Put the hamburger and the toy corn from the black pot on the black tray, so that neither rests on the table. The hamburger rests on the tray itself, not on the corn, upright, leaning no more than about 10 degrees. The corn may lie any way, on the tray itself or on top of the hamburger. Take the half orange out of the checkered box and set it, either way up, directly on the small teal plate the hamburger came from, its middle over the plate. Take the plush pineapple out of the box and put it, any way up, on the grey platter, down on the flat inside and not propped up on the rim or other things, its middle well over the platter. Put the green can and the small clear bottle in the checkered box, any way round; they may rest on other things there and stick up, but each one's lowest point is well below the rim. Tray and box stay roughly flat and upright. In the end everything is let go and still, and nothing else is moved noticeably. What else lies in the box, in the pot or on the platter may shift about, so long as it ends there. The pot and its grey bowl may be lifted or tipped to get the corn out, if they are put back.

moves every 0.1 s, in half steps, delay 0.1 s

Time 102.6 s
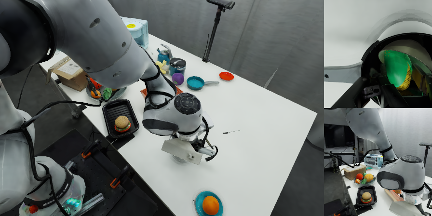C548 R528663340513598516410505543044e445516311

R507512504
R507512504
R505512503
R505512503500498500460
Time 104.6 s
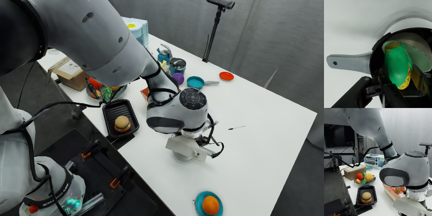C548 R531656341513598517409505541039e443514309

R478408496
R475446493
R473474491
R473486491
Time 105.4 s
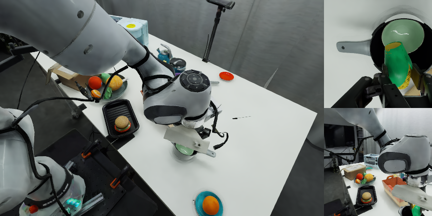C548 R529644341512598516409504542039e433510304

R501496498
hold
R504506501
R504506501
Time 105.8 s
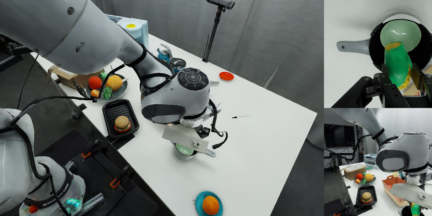C548 R528642341513598517409504542039e431509303

R506504502
R506504502
R506504502
R506504502
R506504502
R506504502
R506502502
R508500502
R508498502
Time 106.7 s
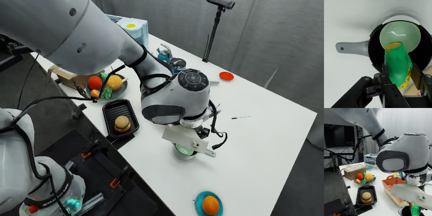C548 R528643341512598517409504542039e431509303

R506498502
hold
hold
hold
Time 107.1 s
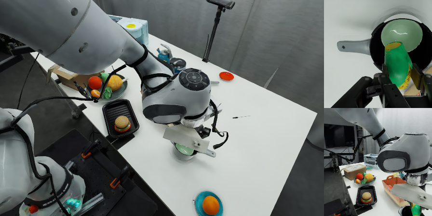C548 R529643341513598517409504542039e432509304

hold
R475494516
R449488530498500501490
R441484536
R421478541498502501490
R408472542498502501490
R396470541497502503490
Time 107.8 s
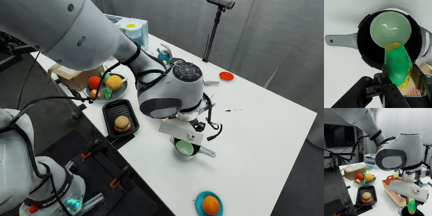C548 R524642347512598515409505541039e429508304

R414474527
R412474527
R410476526497504503490
R401476532495504503490
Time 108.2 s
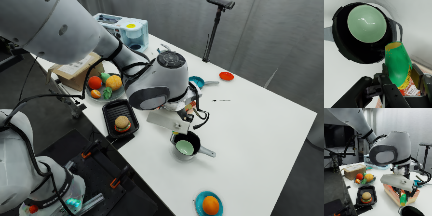C548 R514640354511598514409504540039e423507302

R417480524
R413480525497504503490
R411482524497504503490
R403482530497504505490
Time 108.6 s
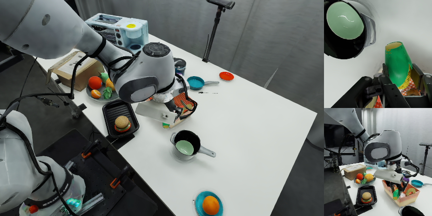C548 R504638360510599512409504540039e417506301

R420484520
R418486522
R416486521495504503490
R406488529495504503490
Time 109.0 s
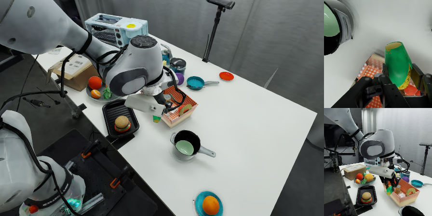C548 R494636366508599511409503540039e412505300

R423490519
R420492520496502501490
R418494520495502503490
R408496526493504502490
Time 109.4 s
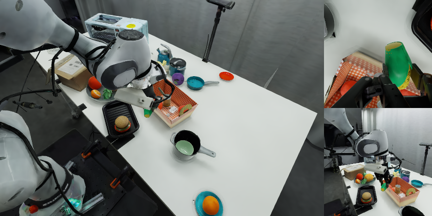C548 R484636372507599510408502540039e409505299

R428496516495504503490
R425498517496504501490
R423502519496504501490
R413506525495504503490
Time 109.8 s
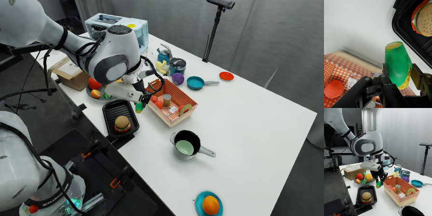C548 R474636378505600508408502540039e406505299

R428504516495504503490
R427510518495504503490
R426516520495504503490
R417524526495504505490
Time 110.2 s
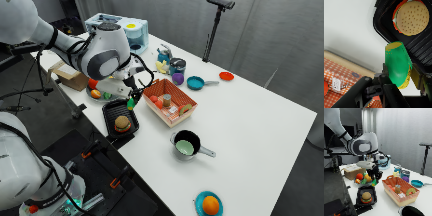C548 R464637384505600506408502539039e405505300

R433522518495504503490
R435534520495504505490
R438544523495504503490
R434554530495504503490
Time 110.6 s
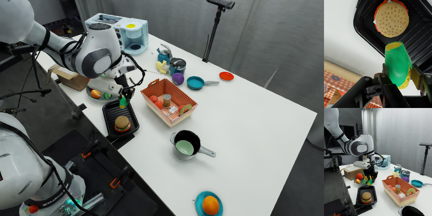C548 R454640388503600504408501539039e405505302

R450544526497504503490
R458556526497504503490
R467568524497504503490
R467578524497504503490
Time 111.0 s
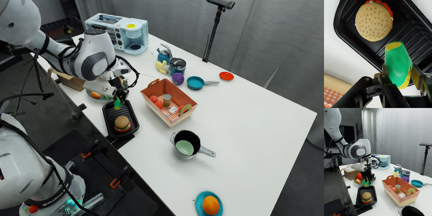C548 R446647391502600502408501539039e409506307

R470568519497504505490
R479564515497504505490
R489556511
R496550509
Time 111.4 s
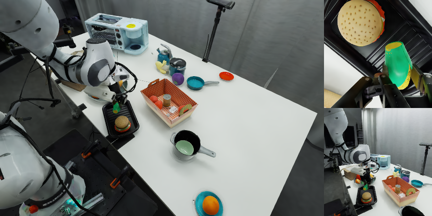C548 R442656393501600500408501539039e416508315

R499546504
R502540501
R504532501
R502528501
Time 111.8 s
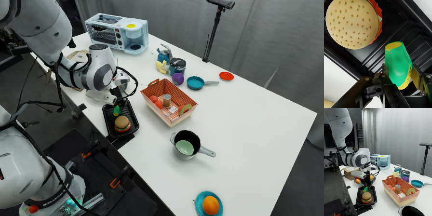C548 R442663394500600500408500539039e422510320

R501524502
R499522502
R498522501
R498516499
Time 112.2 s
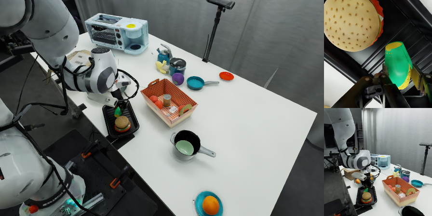C548 R442666394500600500408500540039e425512323

R498510499
R500506500
R499506498
R499506498
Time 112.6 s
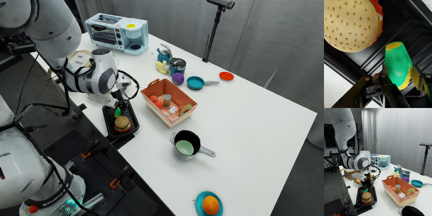C548 R442667394500600500408500540039e426512324

R499506498
R499506498
R499506496
R497504495
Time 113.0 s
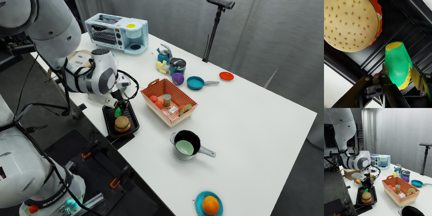C548 R442667395501600500409500541039e425512324

R497504495
R497504495
R497504495
R499504496
R499504496499500502514
R499504496499500502514
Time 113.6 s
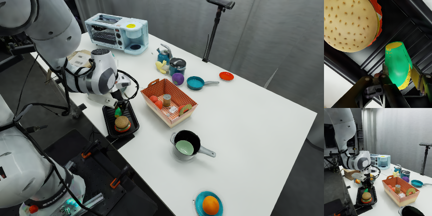C548 R442667395501600500409500541039e426513324

R499504496499500502514
R499502498500500500507
R502494501
R503488503
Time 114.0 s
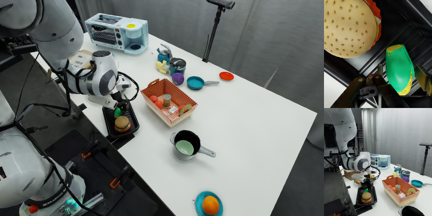C548 R441669394499600499409500541053e427513325

R503488503
R504488501
R504488501
R502490501
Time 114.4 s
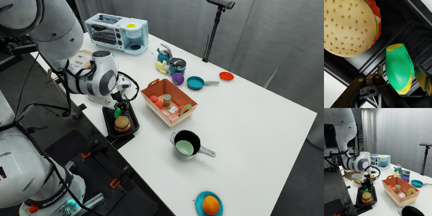C548 R442669394499600500409500541053e426513325

R501492498
R499464496
R498436493
R496398493
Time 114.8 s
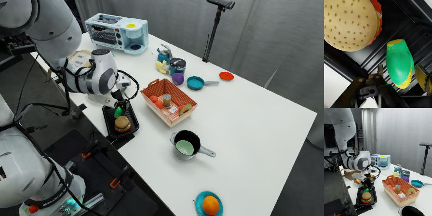C548 R442666395500600501409500541053e424512323

R499370489
R499356487
R500350485
R497392487
